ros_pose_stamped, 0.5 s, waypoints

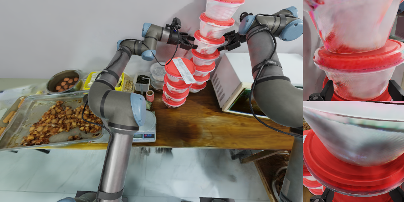R 800 -355 375, 13 84 -52, 99 -15 0, 88. L 807 -232 387, 0 -97 -23, -100 1 -1, 88. Camera 80 -4 767, 60 4 -80, 4 -100 -2
right_pose: {position: {x: 0.7996, y: -0.3545, z: 0.3753}, orientation: {x: -0.662, y: -0.567, z: -0.370, w: 0.320}}
right_gripper: {position: 0.0876}
left_pose: {position: {x: 0.8071, y: -0.2323, z: 0.3867}, orientation: {x: 0.549, y: -0.559, z: 0.442, w: 0.437}}
left_gripper: {position: 0.0876}

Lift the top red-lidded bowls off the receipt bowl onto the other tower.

right_pose: {position: {x: 0.7991, y: -0.3536, z: 0.3694}, orientation: {x: -0.661, y: -0.568, z: -0.372, w: 0.320}}
left_pose: {position: {x: 0.8051, y: -0.2349, z: 0.3786}, orientation: {x: 0.546, y: -0.560, z: 0.442, w: 0.439}}
